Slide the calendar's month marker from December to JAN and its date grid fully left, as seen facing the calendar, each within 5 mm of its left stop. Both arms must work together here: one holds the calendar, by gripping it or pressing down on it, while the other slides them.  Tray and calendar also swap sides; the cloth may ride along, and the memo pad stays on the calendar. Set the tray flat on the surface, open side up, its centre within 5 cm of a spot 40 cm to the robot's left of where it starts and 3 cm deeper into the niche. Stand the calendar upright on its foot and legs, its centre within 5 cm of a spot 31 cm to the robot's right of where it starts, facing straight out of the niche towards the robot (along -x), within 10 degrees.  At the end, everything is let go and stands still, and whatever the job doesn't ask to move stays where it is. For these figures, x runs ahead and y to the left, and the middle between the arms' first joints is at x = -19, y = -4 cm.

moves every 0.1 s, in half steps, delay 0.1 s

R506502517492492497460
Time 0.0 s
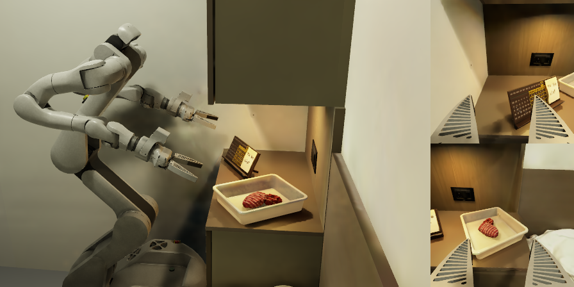C520 R485666629591540489489498401119e329610666 L502660762593535492491502400119e339607777

R510506535483482494460
R517512563471470491460
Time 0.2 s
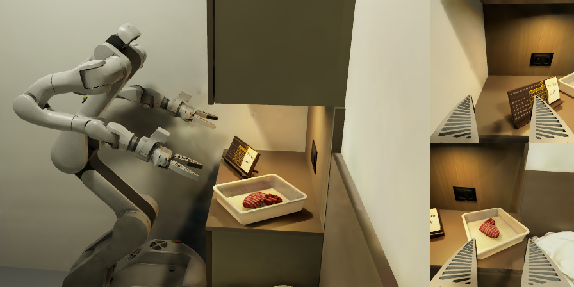C520 R486666631592538491493494400087e329610665 L502660762593535492491502400119e339607777

R523514584461460488460
R528514592458456484460
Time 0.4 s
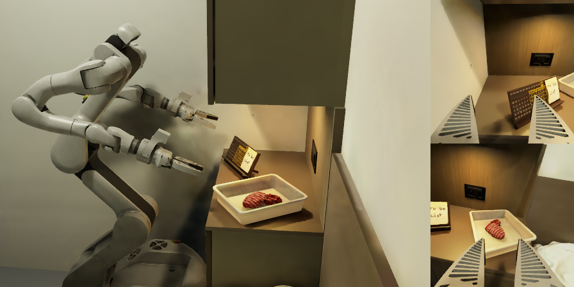C520 R487668638594535497504482402053e328611660 L502660762593535492491502400119e339607777

R528512594458454484477
R528512594458454484492
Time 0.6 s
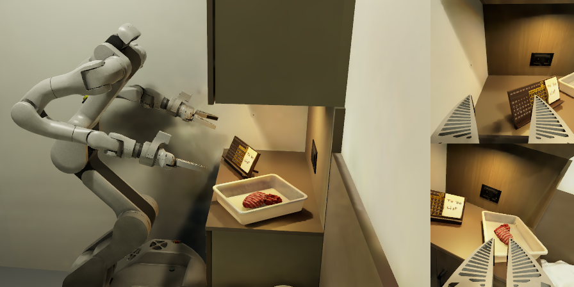C520 R489669645595532505514471405026e328613655 L502660762593535492491502400119e339607777

R528512596458454484500
R528514596458454484500
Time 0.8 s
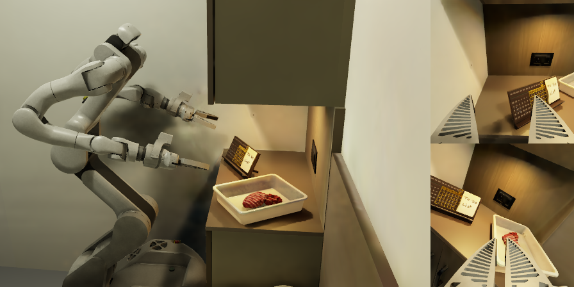C520 R492671656594528518530452417017e331619646 L502660762593535492491502400119e339607777

R528512594458456484500
R528512592458456484500
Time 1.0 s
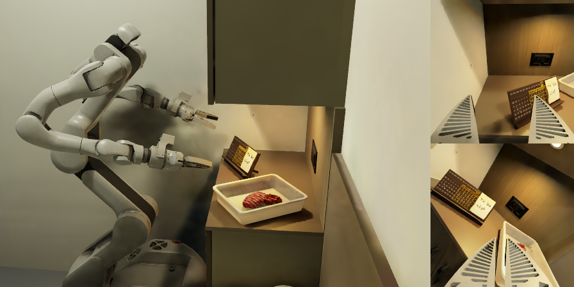C520 R495673666592527529539439431017e335624639 L502660762593535492491502400119e339607777

R528512592456454485500
R528512592456454485500
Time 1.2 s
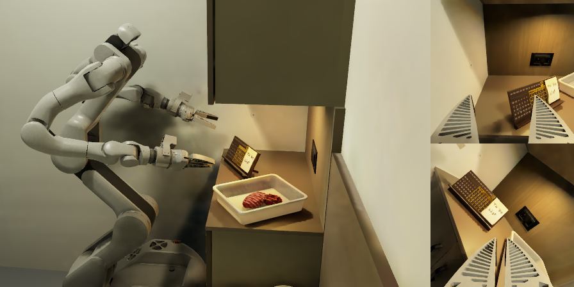C520 R497675675588527539545428448017e340629633 L502660762593535492491502400119e339607777

R530510591456454483500
R532514593456456483500
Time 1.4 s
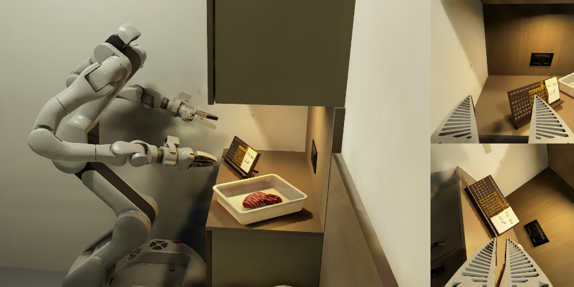C520 R499677685582530548549419468017e347634627 L502660762593535492491502400119e339607777

R536518593458456482500
R539522586462462484500
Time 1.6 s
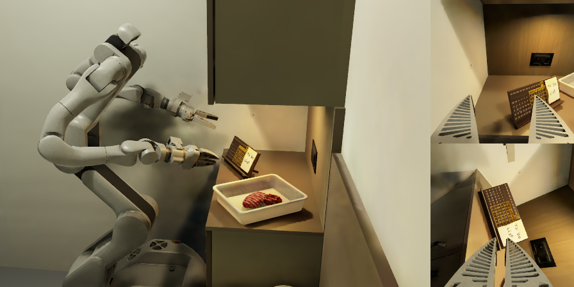C520 R501679695575534556548413488017e356639622 L502660762593535492491502400119e339607777

R543524580466466486500
R546534572479480488500
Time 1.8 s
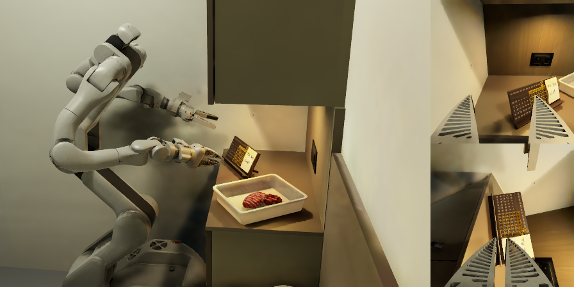C520 R503682702570538560546411502017e363644620 L502660762593535492491502400119e339607777

R549544563487490491500
R540540550496496496500
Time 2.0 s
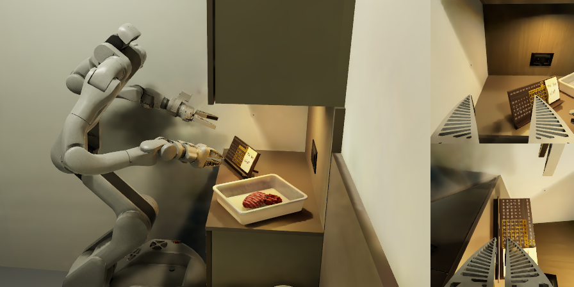C520 R506686710566541563542410514017e372648620 L502660762593535492491502400119e339607777

R534532537
R518516520
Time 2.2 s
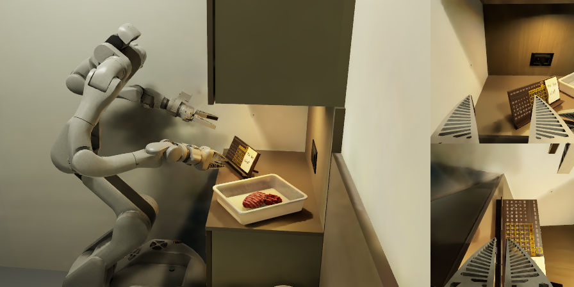C520 R510692716565541563541410516017e378652625 L502660762593535492491502400119e339607777

R509502507
R504498502
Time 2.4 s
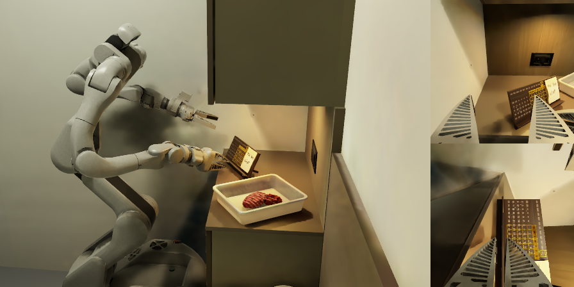C520 R512694718566541563541410516017e379653626 L502660762593535492491502400119e339607777

hold
hold
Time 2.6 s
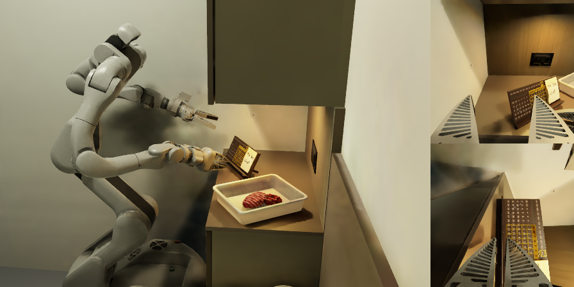C520 R512693718566541563541410516017e379653627 L502660762593535492491502400119e339607777

hold
R508504515
R515510529
R525510529
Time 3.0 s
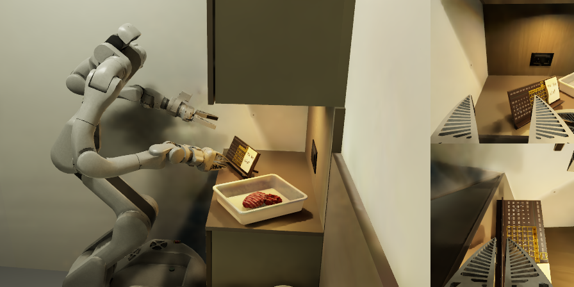C520 R513694720565541564540410516017e380654628 L502660762593535492491502400119e339607777

R529512527
R530512517500502500491
